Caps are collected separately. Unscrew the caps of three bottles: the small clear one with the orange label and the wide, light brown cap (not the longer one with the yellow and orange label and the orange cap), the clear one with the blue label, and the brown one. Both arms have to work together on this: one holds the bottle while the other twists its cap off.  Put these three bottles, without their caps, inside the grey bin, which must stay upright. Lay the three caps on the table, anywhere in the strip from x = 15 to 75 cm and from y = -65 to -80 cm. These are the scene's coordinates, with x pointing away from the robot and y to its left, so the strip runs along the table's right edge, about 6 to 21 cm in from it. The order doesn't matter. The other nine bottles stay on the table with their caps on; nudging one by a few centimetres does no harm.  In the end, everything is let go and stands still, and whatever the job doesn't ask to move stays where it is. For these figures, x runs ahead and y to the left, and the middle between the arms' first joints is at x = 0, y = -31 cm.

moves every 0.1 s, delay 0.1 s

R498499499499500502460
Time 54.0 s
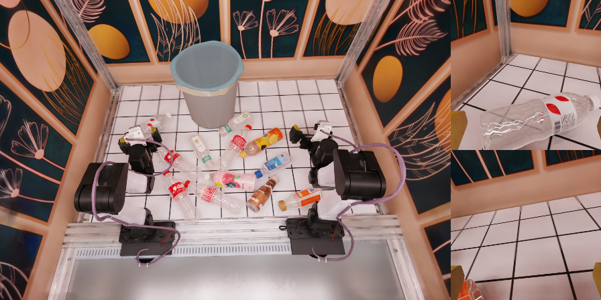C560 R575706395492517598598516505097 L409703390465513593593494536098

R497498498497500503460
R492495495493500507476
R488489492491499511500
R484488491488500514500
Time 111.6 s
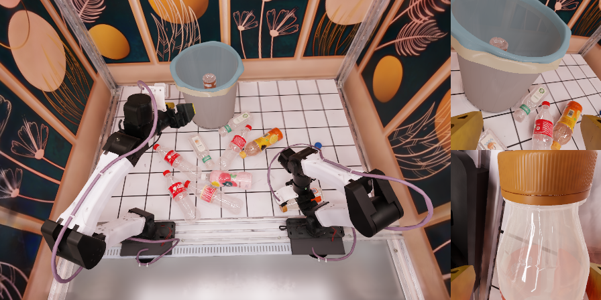C560 R564732321517595475468529590080 L464656383546537581586460469073

R492505505501502505500 L505485499505503494500
R493504504500502504500 L504487501505503496500
R493503504500502504500 L504489500504503497500
R493503503500502504500 L503490500504503497500
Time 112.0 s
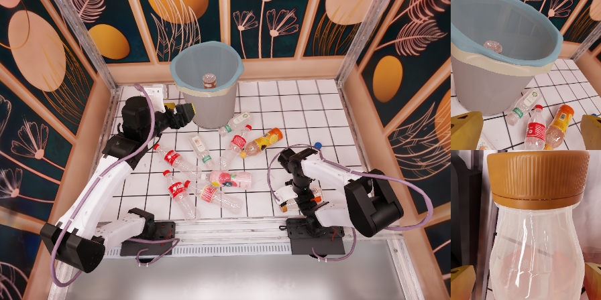C560 R564733322516596477468528591080 L464654382548533581584457468073

R494503503500502504500 L504490500504503497500
R496502502 L503492500503502498500
R498501501 L501494500
L500497500
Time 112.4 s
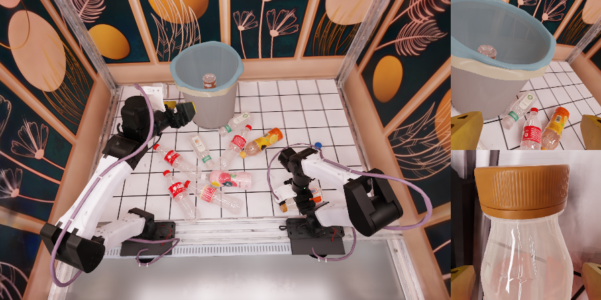C560 R562733323512596477469526591080 L466652382550530581583456465073

hold
hold
hold
hold
R501500500500500499460 L501502499501500499523
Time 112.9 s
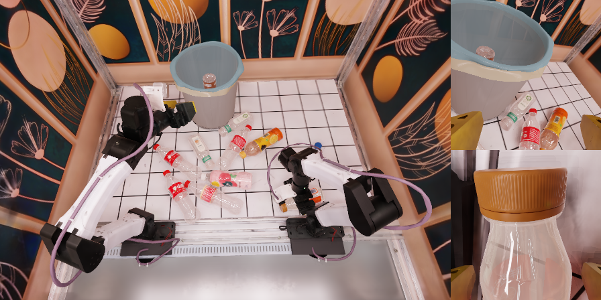C560 R562733323512596476469526591080 L466652382551529581582456464073

R501500499500500499460 L503504497502500499523
R501500499500500499460 L507510494504500498513
R500500500500500499460 L512515492505499498500
R498491503502501500460 L515517492506499497500
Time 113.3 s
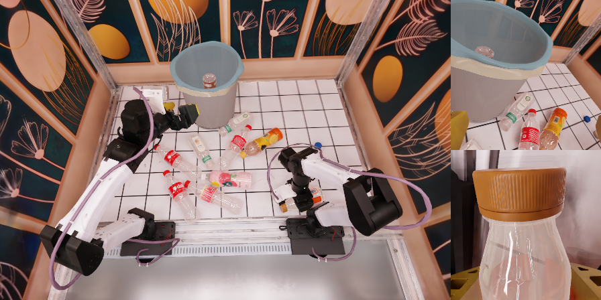C560 R562733323512596476469526591054 L467654380552527581581455462096

R497483507504501501460 L515514493507498496500
R490463519510509504490 L512510496508496495500
R483443530516518506490 L512507496509496494500
R477436538519531509490 L511506497509496494500
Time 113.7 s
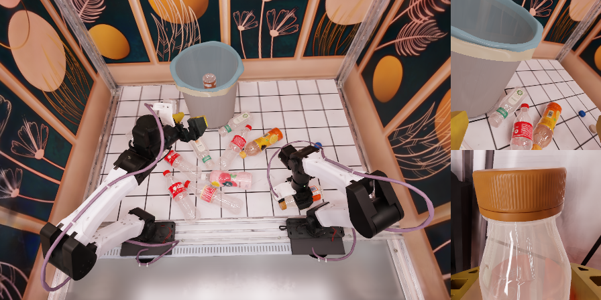C560 R560729327509598482471520593054 L473661376555522580579455458096

R477439536518541510490 L511506498509495493500
R477449533513551512490 L510504499508495493500
R475454534511556515490 L511504499508496492500
R473459537509560519490 L510504500507496492500
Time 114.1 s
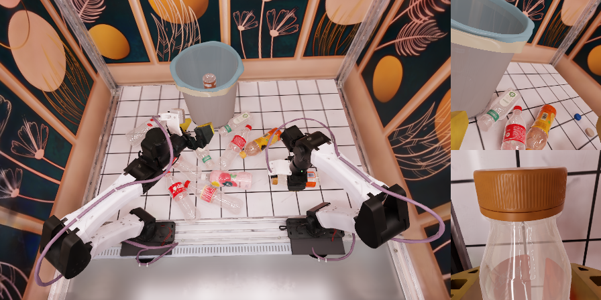C560 R552712340496600501506500600054 L478666373557514581576453455096

R472462541508562522490 L511507501506496493500
R470465545507563526490 L512509502505496493500
R467466550506563529490 L511509502504496493500
R465468553504563532490 L511509502504496493500
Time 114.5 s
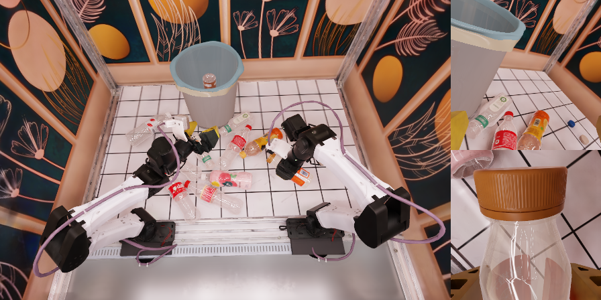C560 R546704348484598511559501581054 L482668372558506582573451452096

R464467555503562534490 L511508502504496493500
R464467556501561536490 L511508503503496493500
R464465558500561538490 L511508503503496493500
R464465559498559541490 L511507503503496493500
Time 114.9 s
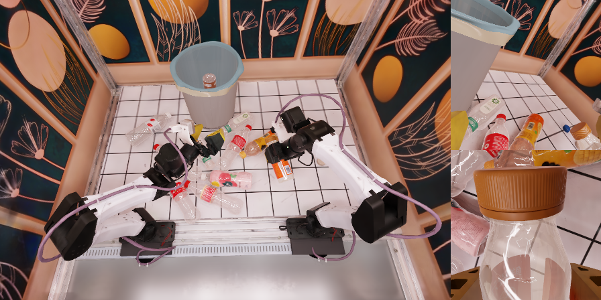C560 R539700359471593522592521533054 L486672371558500582570448451096

R464464559497558543490 L512508503503497493500
R464463559495556545490 L512508504502497493500
R463462559493554547490 L513508504502497493500
R464464558491550548490 L514508505502497493500
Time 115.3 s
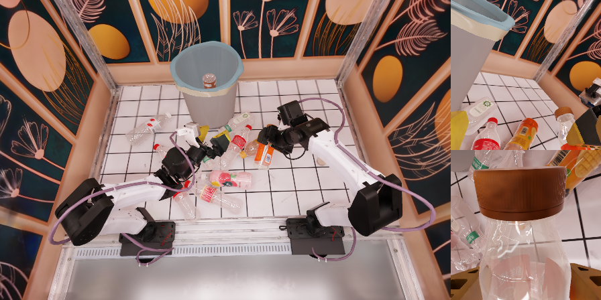C560 R531697371458585533583550477054 L491674372557495582567446450096

R466464557490548549490 L516509507502497493500
R470465552491541545490 L518508511502497493500
R473466546492535541490 L520504513502497492500
R479469536496525533490 L524495519503497491500
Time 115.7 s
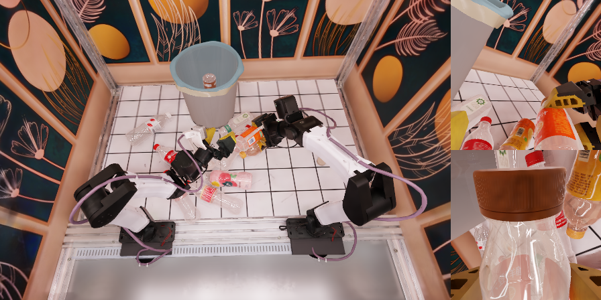C560 R524695383447573542541566437054 L496680374557492582565443450096

R483471530499518526490 L527489523503497490500
R488473523503511518490 L525489524502498492500
R492477518505507512490 L521493523501498495500
R494479516506504509490 L515498518500498498500
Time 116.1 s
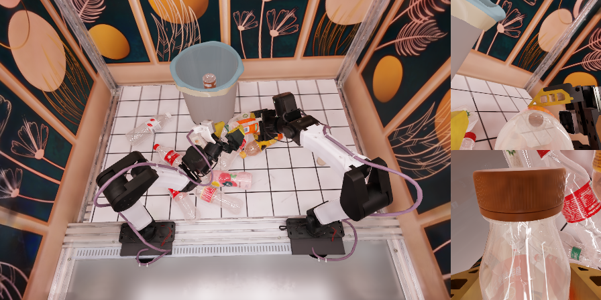C560 R520693387442566547516566426054 L504677380556486582561440448096

R494480514507503507490 L511502514
R494481514508502506490 L507505510
R494481514508502505490 L505507508
R495483513508501505490 L504508507
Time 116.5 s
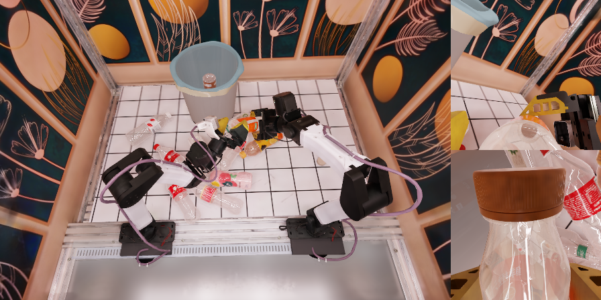C560 R520692388441565548512566426054 L506675382555483582559439447096

R496485510507501504490 L504508507
R497488508505500502490 L504508507
R499493505503500501490 L504508507
R499495502 L503508506
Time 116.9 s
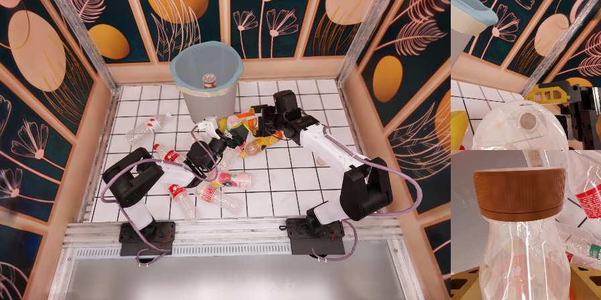C560 R519689391439560552509570429054 L507675383555483582559439447096

R500496502 L501505504
R500496501 L500504502
R500497501 L500503501
R500497501 L501503500
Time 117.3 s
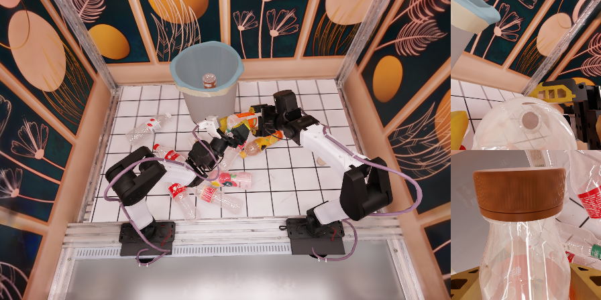C560 R519689391439560552509570429054 L507676384554484582560439449096

R500498501 L501503500
L501502500
hold
R501502499
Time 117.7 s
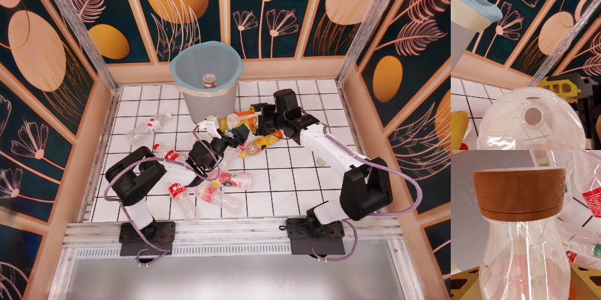C560 R518688391439559553509571430054 L507677384554485583561439449096

R501502499
R500502499
R500502499
R500502499
hold
R500502499
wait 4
L500500500500500499460
L500500500500500499460
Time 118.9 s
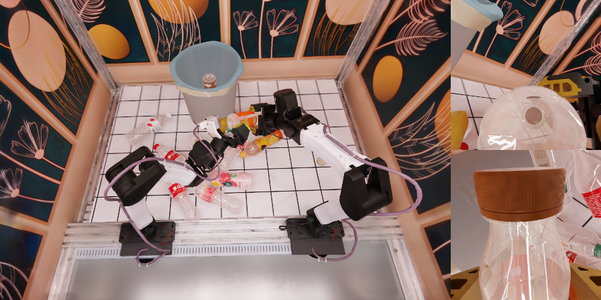C560 R518688391439559553509571430054 L507677384554485583561439449087

L500500500500500499460
L500500500500500499460
L500500500500500499460
L500499500500500499460
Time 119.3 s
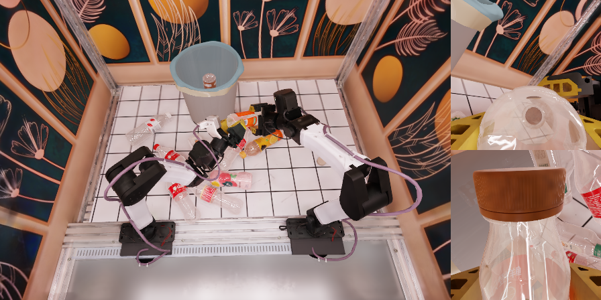C560 R518688391439559552509571430054 L507677384554486583561439450056

L500499499501500500460
hold
hold
hold
hold
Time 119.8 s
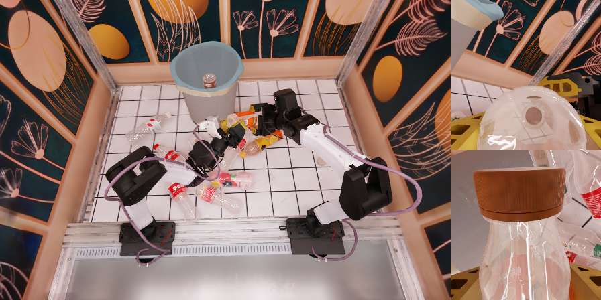C560 R519688391439559552509571430054 L507677384554486583561439450055

R500500499500500500533
R500500499500500500533
R501500499500500500527
hold
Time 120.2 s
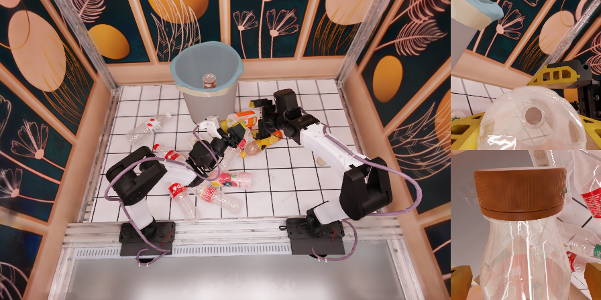C560 R519688391439559552509571430085 L507677384554485583561439450055

hold
hold
hold
R505502496502499502500 L498502499498503497490
R510503494504499503500 L497503497495507495490
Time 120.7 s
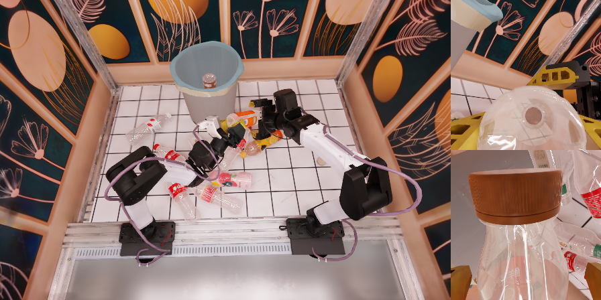C560 R519688391439560552509571430085 L507677384554485583560438449055

R521502482512496507500 L494508492487516487490
R528493474521493512500 L491513487480524481490
R527484460530487514500 L485513482471531475490
R518474452538481514500 L484506477465536470490
